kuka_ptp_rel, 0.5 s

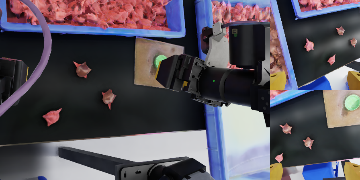R joints 11 70 67 -74 -4 27, 224 -173 194, 21 12 -97, -24 -96 -17, 69. L joints 3 66 61 -68 29 7, 230 164 202, 29 -46 -84, -21 -88 42, 68. Camera 158 209 708, 7 -49 -87, -4 -87 49

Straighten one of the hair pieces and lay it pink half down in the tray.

R: PTP_REL {A1 15.14, A2 10.34, A3 -14.32, A4 15.13, A5 2.48, A6 31.60}
R: GRIP(51.4)
L: PTP_REL {A1 -0.84, A2 0.05, A3 -0.84, A4 0.96, A5 0.39, A6 -0.09}
L: GRIP(50.8)
